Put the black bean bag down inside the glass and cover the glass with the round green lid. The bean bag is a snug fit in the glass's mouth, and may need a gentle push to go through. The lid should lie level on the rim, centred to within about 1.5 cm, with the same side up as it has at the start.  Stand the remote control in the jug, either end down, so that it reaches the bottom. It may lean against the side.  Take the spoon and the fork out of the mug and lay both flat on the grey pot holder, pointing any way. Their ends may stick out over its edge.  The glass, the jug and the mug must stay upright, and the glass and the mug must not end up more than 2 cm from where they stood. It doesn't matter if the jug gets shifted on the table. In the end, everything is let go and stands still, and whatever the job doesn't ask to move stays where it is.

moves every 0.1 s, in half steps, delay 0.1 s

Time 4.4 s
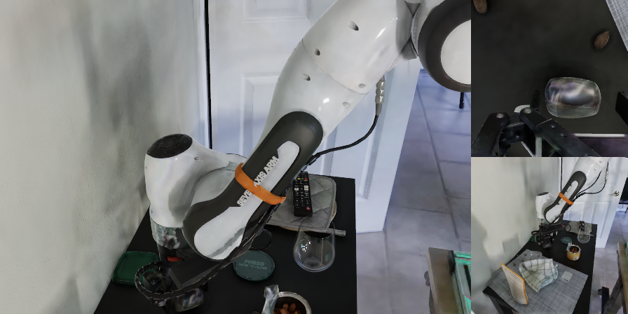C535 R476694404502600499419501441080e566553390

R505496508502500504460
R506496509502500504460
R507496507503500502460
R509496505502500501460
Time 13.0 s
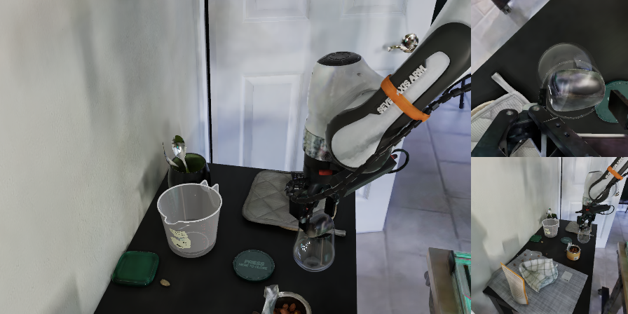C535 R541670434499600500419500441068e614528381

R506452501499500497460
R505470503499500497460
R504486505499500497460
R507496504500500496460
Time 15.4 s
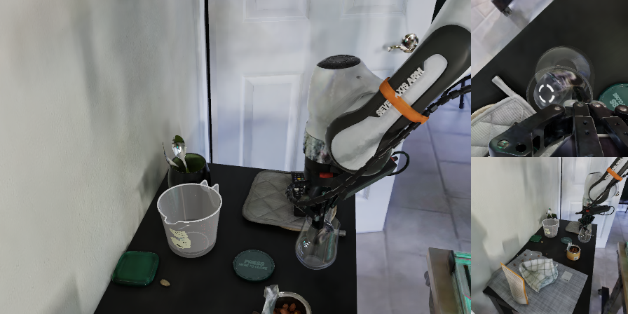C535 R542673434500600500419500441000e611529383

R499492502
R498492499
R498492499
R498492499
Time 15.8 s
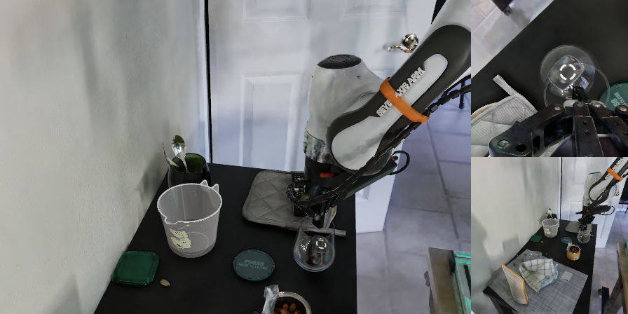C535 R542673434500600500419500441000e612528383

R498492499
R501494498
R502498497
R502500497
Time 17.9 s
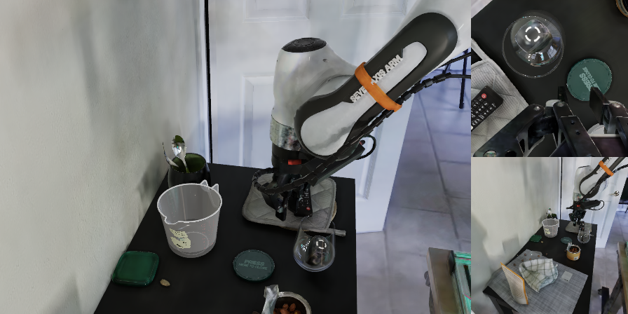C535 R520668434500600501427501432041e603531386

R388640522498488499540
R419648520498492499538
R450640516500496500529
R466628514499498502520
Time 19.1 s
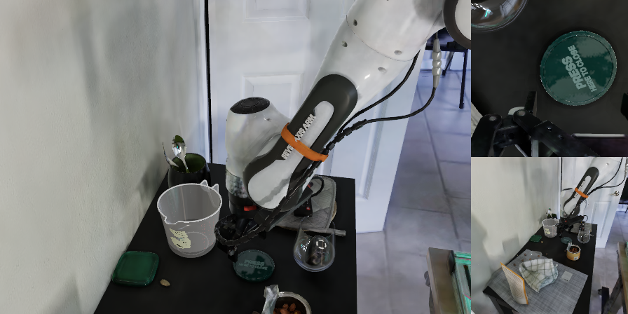C535 R507694437501600500431501428088e578546399

R494512501
R496504500
hold
R501496498
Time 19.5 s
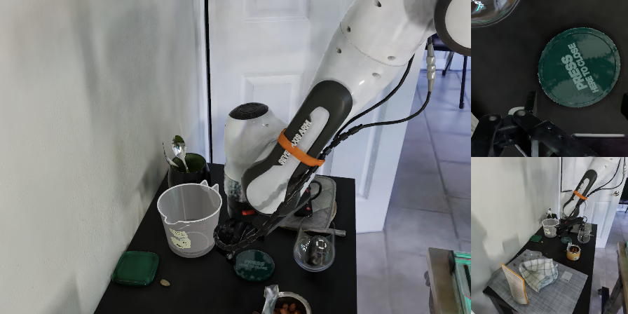C535 R506697437500600500431500427088e577547400

R501496498
R504496498
R504496498
R504496498
R504496498
R504496498
R504496498
R500508500
R496520500
R496526500
R496532500
R494536501
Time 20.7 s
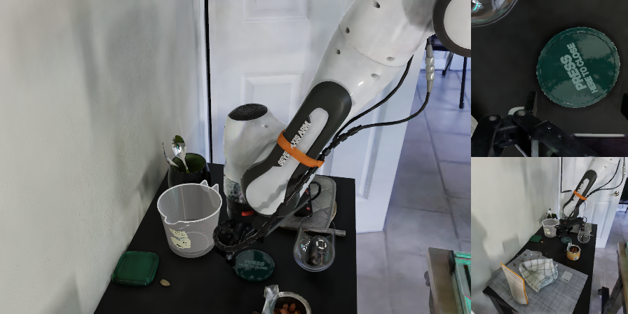C535 R506698437501600500431500427088e576548400

R493536503
R493528503
R491522504
R490516505
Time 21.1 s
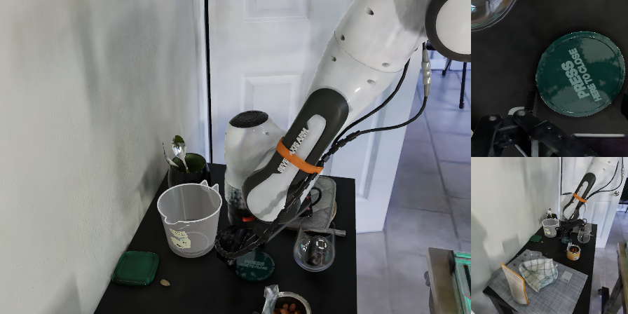C535 R506701436501600500431500427088e575549400

R490512505
R490512505
R491512504
R492512505
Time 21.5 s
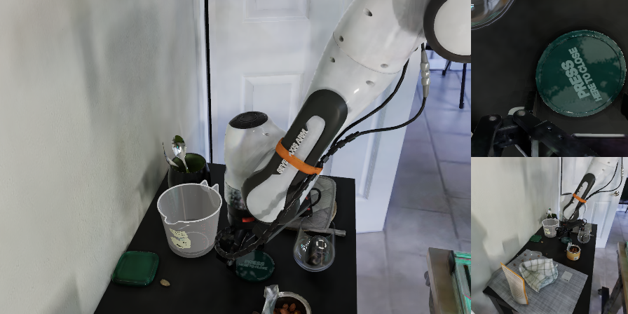C535 R505701437500600500431500427088e574550401

R493508503
R496504502
hold
hold
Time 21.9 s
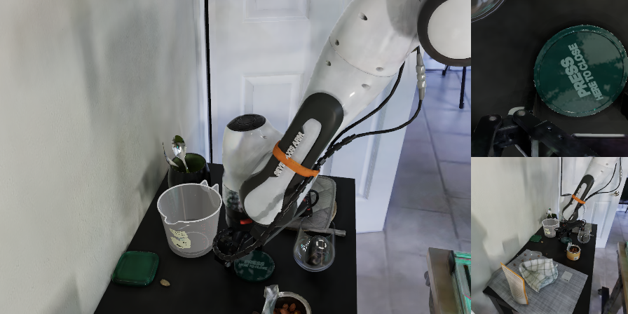C535 R505703437500600500431500427088e573551401

hold
hold
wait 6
R503498499500500500460
R503498499500500500460
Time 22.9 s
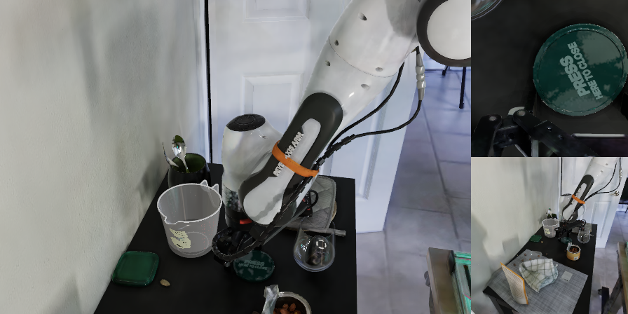C535 R504703437500600500431500427085e573551401

R503498499500500500460
R507496497500500500460
R507452497500500500460
R507410497500500500460
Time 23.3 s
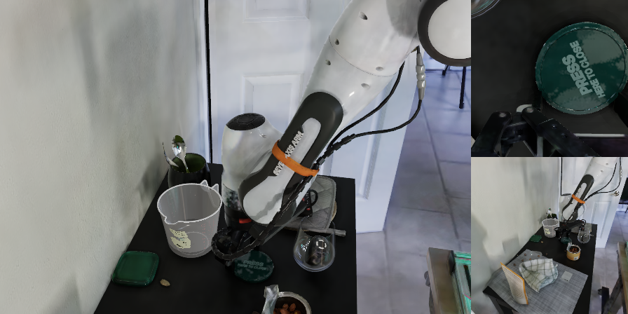C535 R504702437500600500431500427077e575549400

R509356496
R517318492
R549314490
R580326488
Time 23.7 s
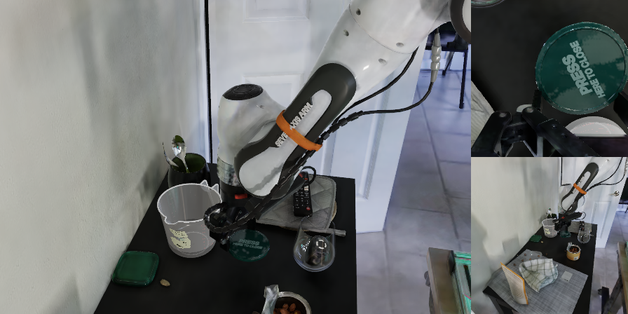C535 R502681439498600501431500428077e584542395

R636386490
R677438495
R685480497
R675498498
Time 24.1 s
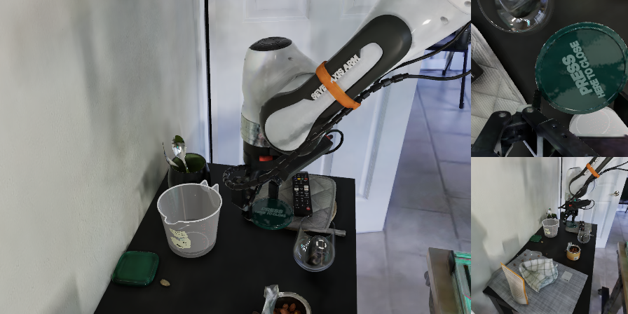C535 R520667439500600501430500429077e600532388

R625512495
R583522495
R545534495
R523544498
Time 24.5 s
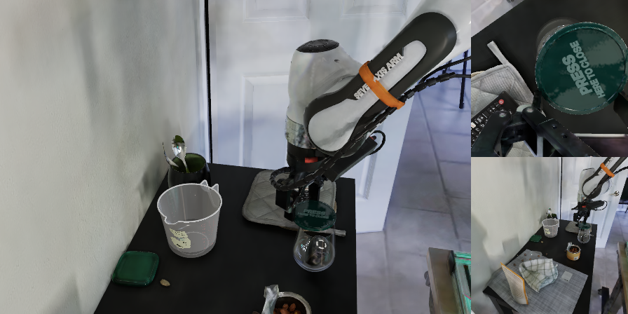C535 R535670439501600500430500429077e608530385

R511532502
R506522506
R502512508
R502506508
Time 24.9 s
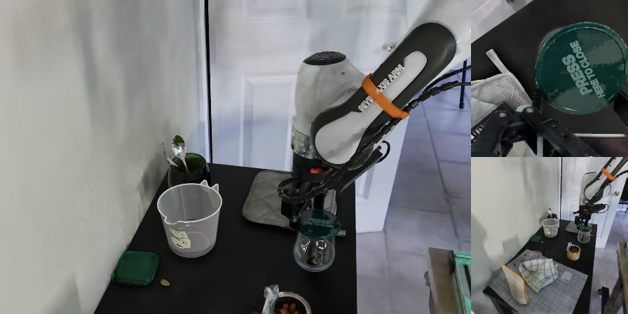C535 R536673438500600500430500429077e607530386

R502504508
R503504507
R502504504
hold
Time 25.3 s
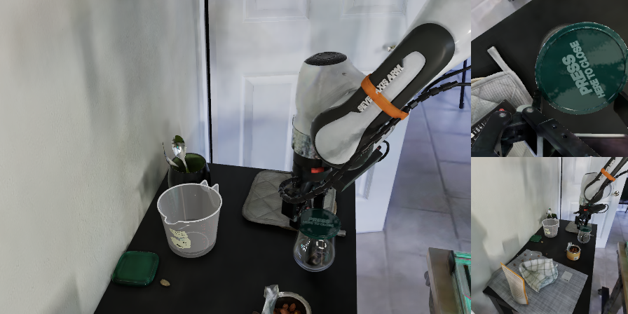C535 R537674439500600500431500428077e607530386

hold
hold
hold
hold
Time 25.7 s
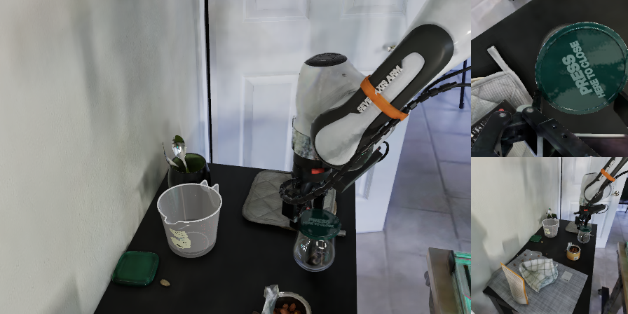C535 R537674439500600500431500427077e606530386

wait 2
R501502503
R500504504
R500502504500500500514
R498502503501500498511
R499502502501500498511
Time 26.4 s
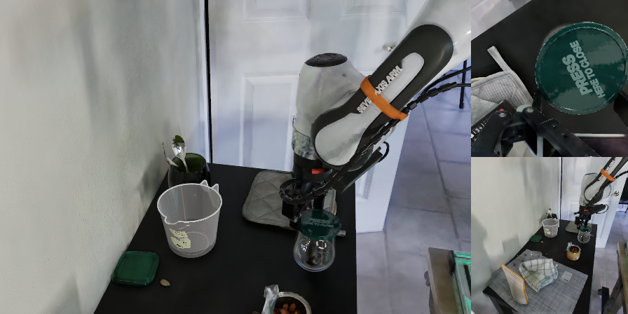C535 R537674439500600500431500427080e606530386

R499502502500500500505
R499480502
R499460502
R502430520498508496500
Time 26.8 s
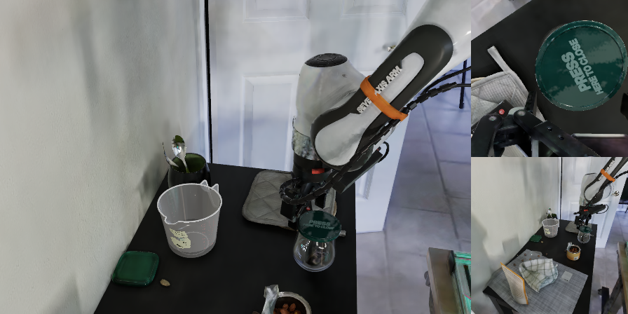C535 R536674439499600501431500427088e607530386

R506404536494514491500
R512424583485532486500
R517454621478548482500
R518492650473560479500
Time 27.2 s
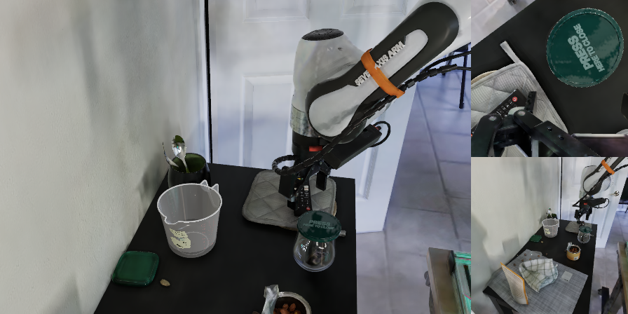C535 R537664445502600497426499433088e609530386

R516522665470564477500
R508540670465564476500
R502546671463564477500
R500546672462564481500
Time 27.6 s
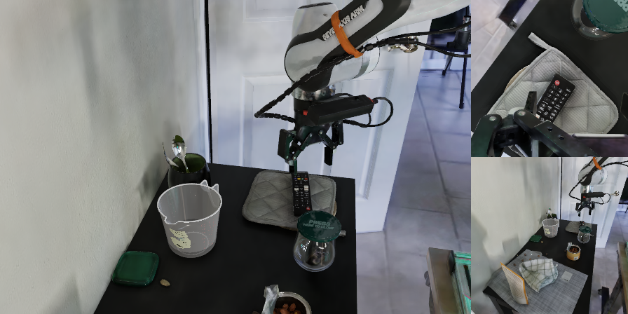C535 R542664468505598481408497460088e600536399

R499542673461564483500
R497544668462560486500
R498548663462558488500
R493562621473542490500
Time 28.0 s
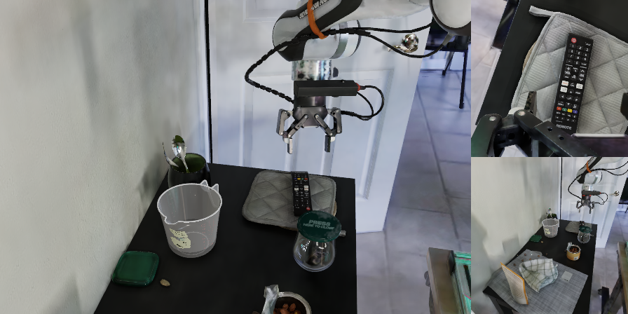C535 R544670495498592460400496496088e590553422

R490576581480526490500
R486558538487512490500
R480530513492506490500
R480504502494502491500
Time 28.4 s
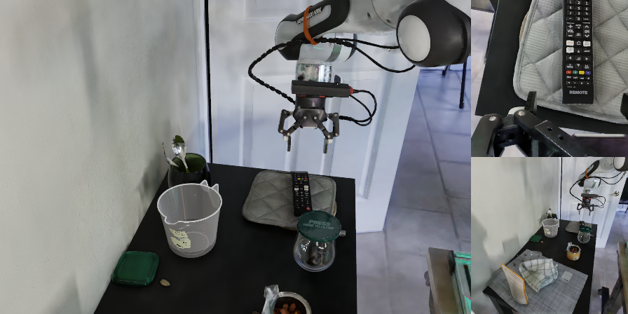C535 R545680505494589455400497506088e588567434

R487488499495502492500
R492486497495502492500
R496490495495502492500
R499496494497502493500
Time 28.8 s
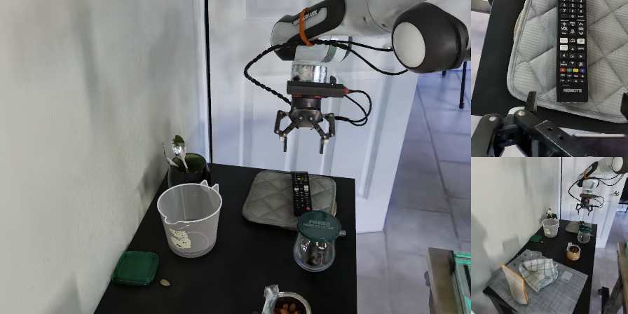C535 R543680505495588454400498507088e587570435

R502502497499500494500
R504506498
R504504500
R506502501
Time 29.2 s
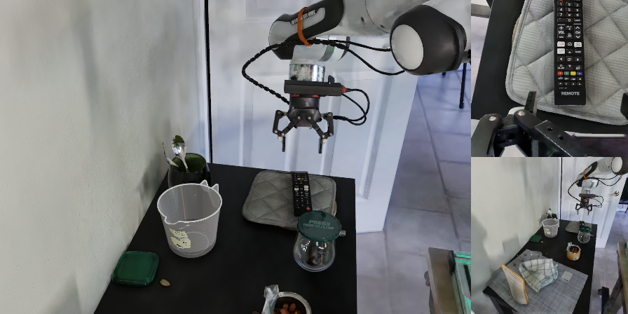C535 R542680504496588452400499508088e587571435

R506498501
R504498500
R504498500
hold
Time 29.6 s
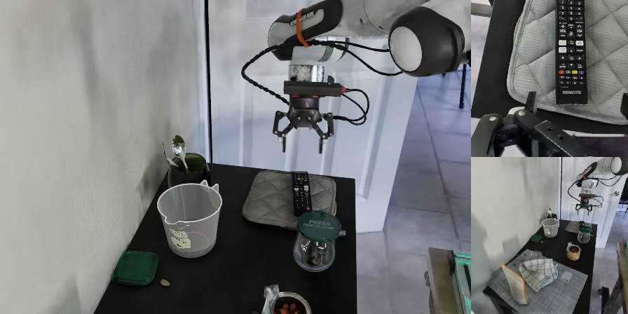C535 R543680505497588453400500507088e586571435

hold
hold
hold
R497520486500500500482
R493544477500500500482
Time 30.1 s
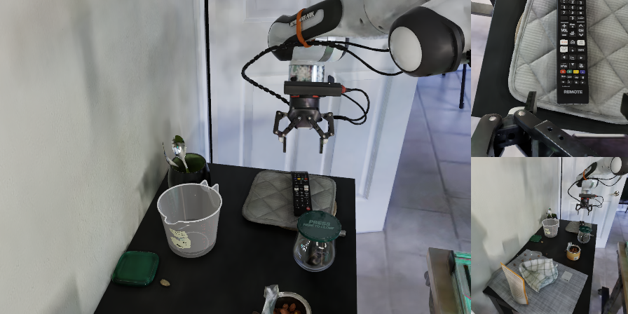C535 R543680505497588453400501507085e586571435

R493558470500500500485
R493568470502500501495
R495568471
R494562472
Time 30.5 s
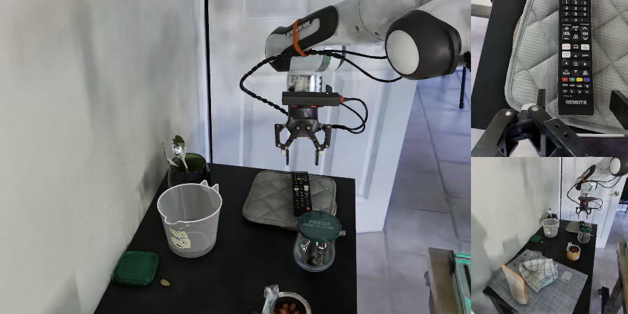C535 R543688501500588452400503506070e585572435

R494542480504502505500
R491526488503502507500
R493512493503502507460
R490506496503502507460
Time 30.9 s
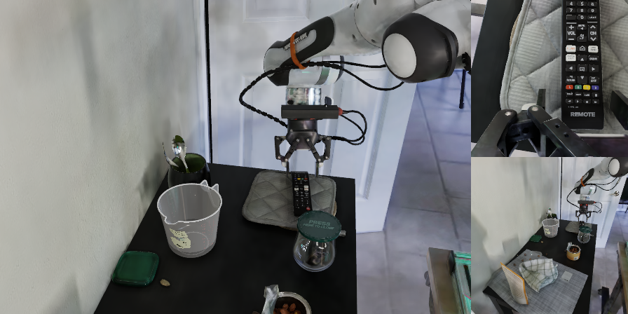C535 R543692498500588452400504506067e584573435

R490506496503502507460
R490506496503502507460
R493504496500502507460
R494502494500502507460
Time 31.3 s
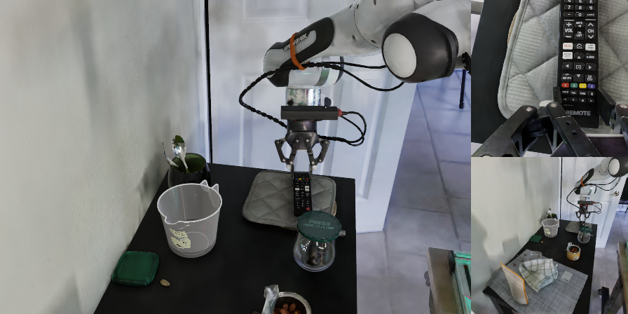C535 R543693499500588453400503506042e584573434

R494502494501500506460
R496502495500500504460
R498502496
hold
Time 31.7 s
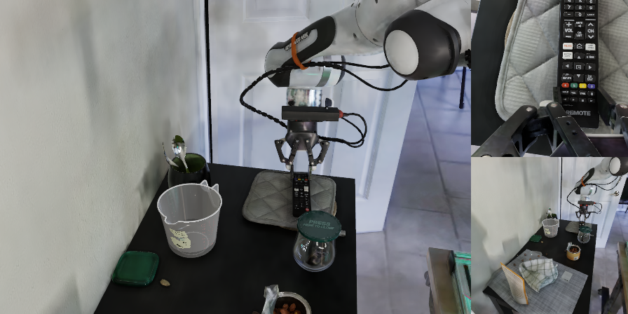C535 R542693498498588453400501506042e584572434

hold
hold
hold
hold
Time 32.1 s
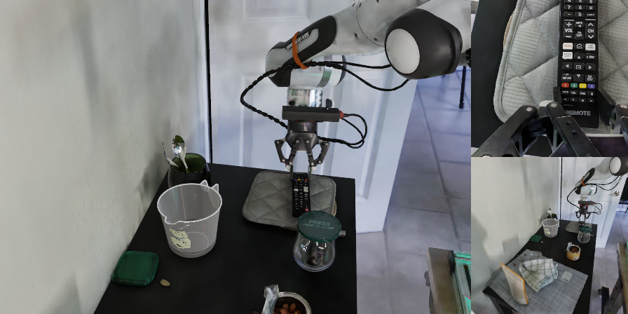C535 R542693498497588453400500507042e584571434

hold
R498460499
R495420497503500499490
R474374484515500498490
R454338467526498495490
R436320448537498493490
R430322435549498490490
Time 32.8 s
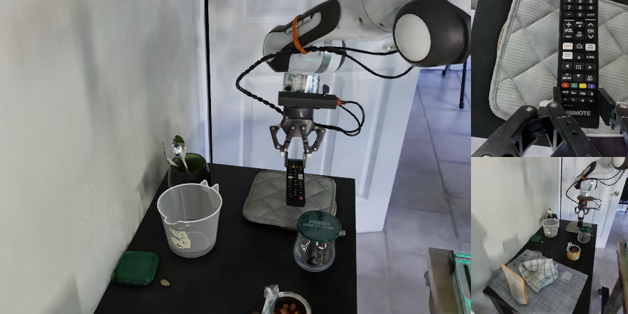C535 R536680498495591459400497506042e585563428

R429330428553498490490
R435340427555498492490
R434350428556500493490
R430356431560500495490
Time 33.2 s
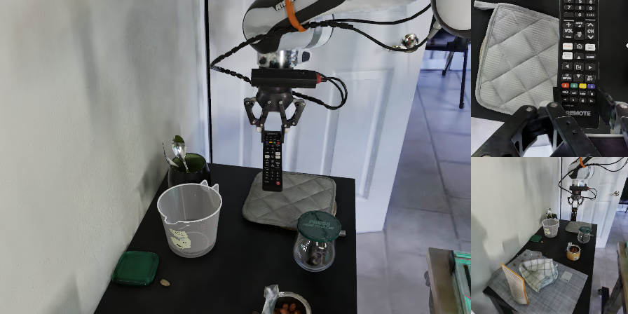C535 R519653487499599487400499502042e589544407

R418370431566500496490
R408382429570500497490
R395408426575500500490
R385428424577500501490
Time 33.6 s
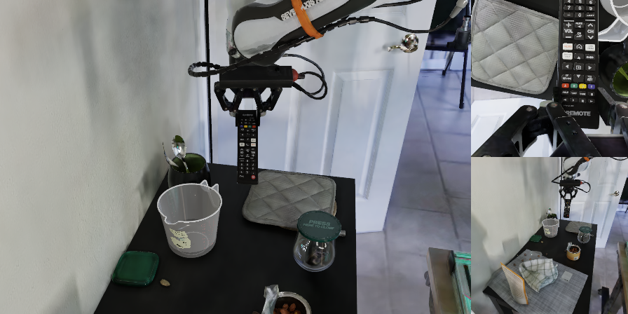C535 R503636475501597522400502499042e593536393

R378454427578500504490
R375470432577500505490
R390476453567500506490
R405480472557500507490
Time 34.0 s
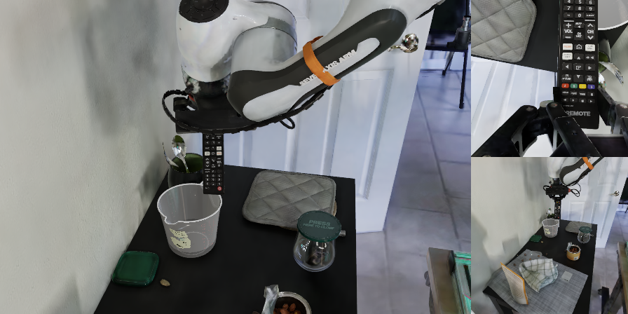C535 R487633461500585553400502496042e591535386

R438478502539504505490
R464470525527508502490
R479464538518508502490
R485460540513508501490
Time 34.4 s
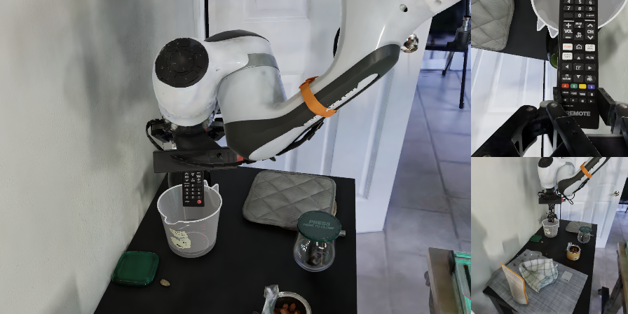C535 R479635455497576565400501494042e586537383

R487460537513508501490
R488464535512508500490
R488470528511506502490
R488482516507504500490
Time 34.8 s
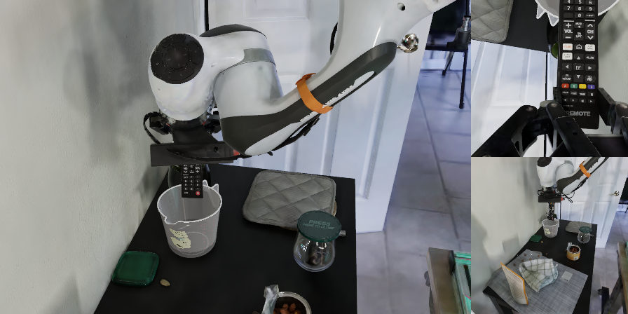C535 R478631459498573568400500497042e586537383

R491492506
R496500500
hold
hold
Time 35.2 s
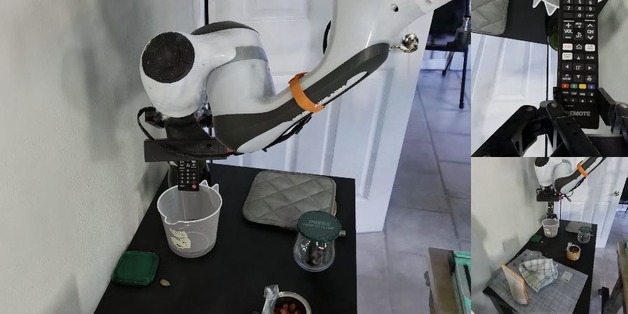C535 R476630460499572570400501498042e584538383

R504500500
R504498500
R504498498
R504498498
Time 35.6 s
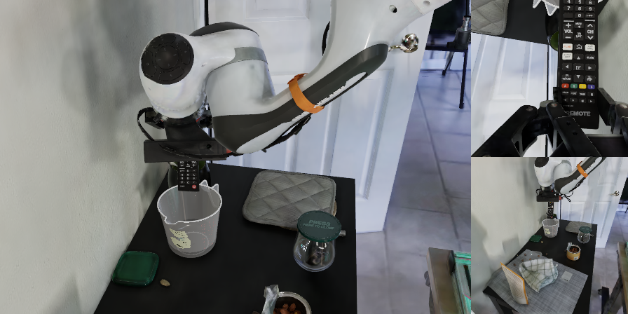C535 R477631460499572570400501498042e583539383

R502498497
R502498497
R502498497
R502532497
R502566497
R502606497
R498634496
R496644500
R493640503
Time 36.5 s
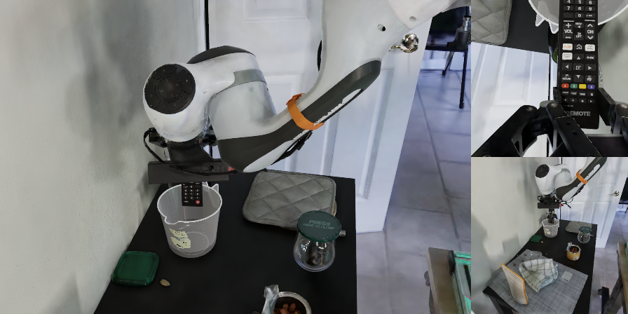C535 R478643459501571570400502499042e580541384

R493614503
R493588503
R492566502497498505490
R489554503497498505490
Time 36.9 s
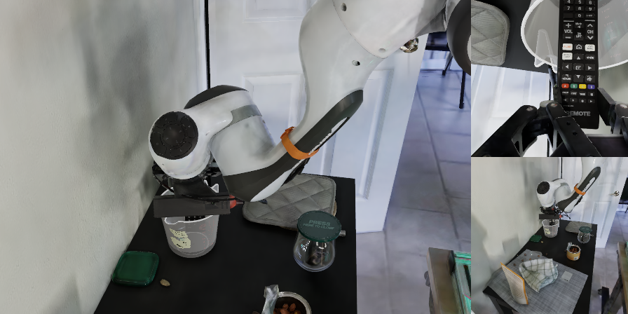C535 R478659459501571570400503499042e572546385

R489538503497498505490
R491526504
R490516505
R488512504
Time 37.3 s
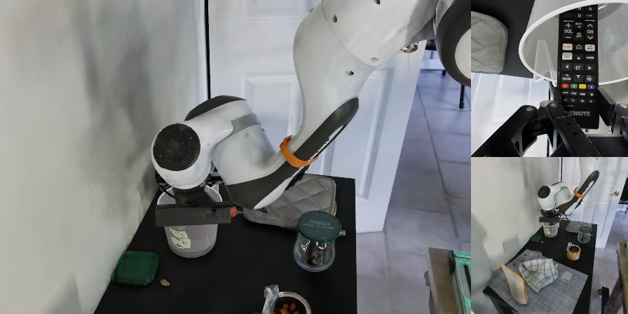C535 R478664459501572570400502498042e570548385

R488510504500498504527
R489510503500498504527
R491510504498498503527
R494510501499500502520
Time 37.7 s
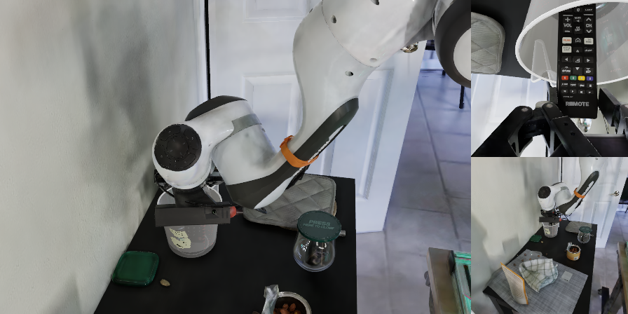C535 R477664460499572570400501498054e570548385

R497508501499500502510
R500506500
hold
hold
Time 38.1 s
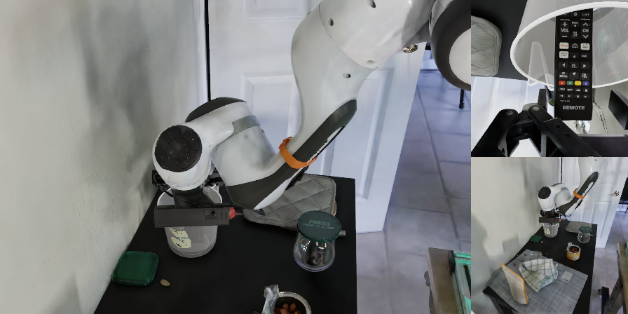C535 R477665460498572570400500498069e570549386

hold
hold
R501462479
R502426459
R503394480494480499479
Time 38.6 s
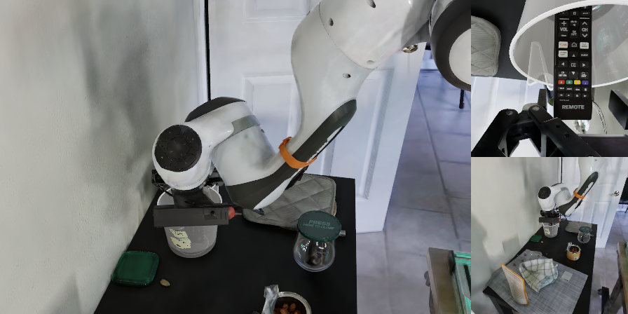C535 R476664460498572570400499497069e571548386

R510376506488462497479
R522390551480442495483
R532414586473432495493
R536440590474434493500
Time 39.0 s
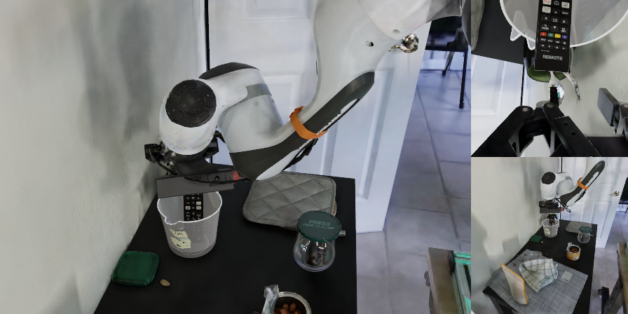C535 R472647465481576563404498473049e579542388

R531460571480446495500
R517472548483450494500
R506478528485456493500
R503476530485454493500
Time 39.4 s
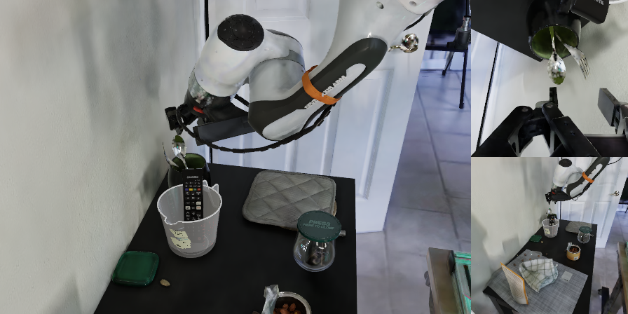C535 R475641479468581549414496450049e586540396

R502472534487456494500
R502466550488454493500
R500470549490458494500
R493502557486454492500
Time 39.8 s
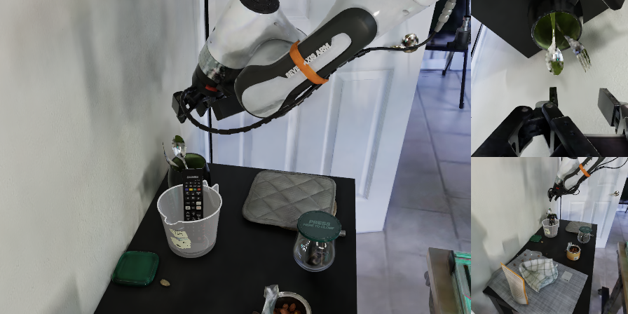C535 R476636487461584537426495433049e590541403

R484534560483452489500
R474580545485462493500
R468610529489476495500
R466620509491486499500
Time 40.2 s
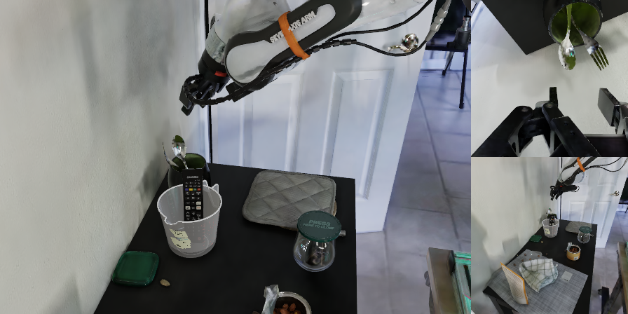C535 R477643496459588526439495421049e589546412

R464610497493492500500
R472568497496494502500
R479532496
R485504498
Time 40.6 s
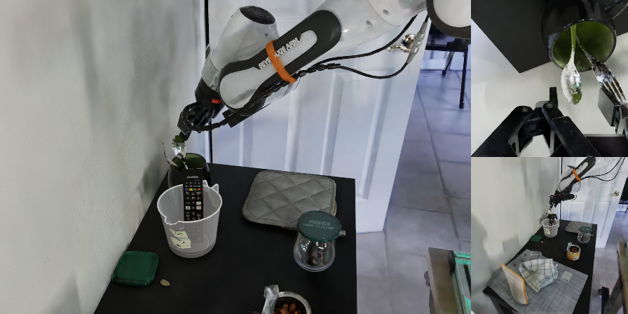C535 R473658496458588523440493420049e585553419

R489494495
R491492495
R494496491
R495500492
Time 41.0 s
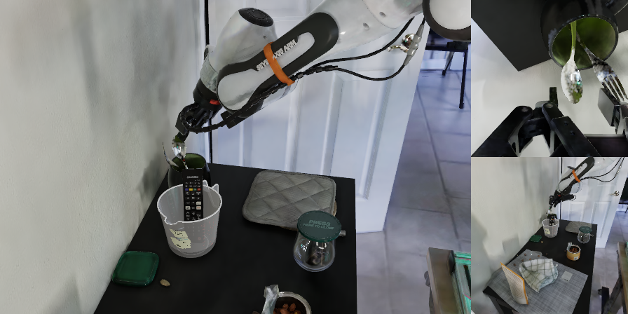C535 R472657496458588523441493419049e585554419

R498500492
R500500496
hold
hold
